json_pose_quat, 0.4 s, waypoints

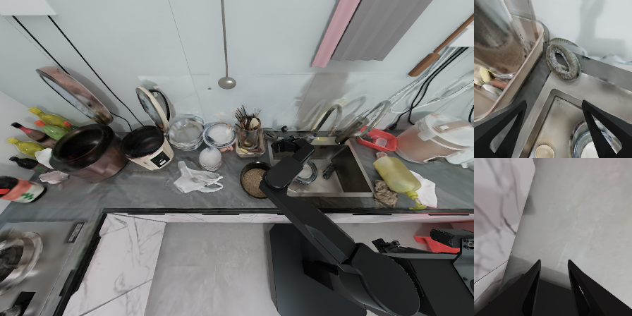R 147 -530 -519, 12 -31 -94, -94 -34 0, 43. L 716 316 69, 59 33 -73, 43 -90 -5, 91. Base. Camera 218 569 756, 50 1 -87, 0 -100 -1
{"right": {"position": [0.147, -0.530, -0.519], "rotation": [0.095, 0.808, -0.564, 0.141], "gripper": 0.043}, "left": {"position": [0.716, 0.316, 0.069], "rotation": [0.104, -0.910, -0.197, -0.349], "gripper": 0.091}, "base": [0.000, 0.000, 0.000]}

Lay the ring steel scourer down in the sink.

{"right": {"rotation": [0.096, 0.807, -0.565, 0.141], "gripper": 0.044}, "left": {"position": [0.800, 0.339, 0.063], "rotation": [0.145, -0.858, -0.315, -0.378]}}
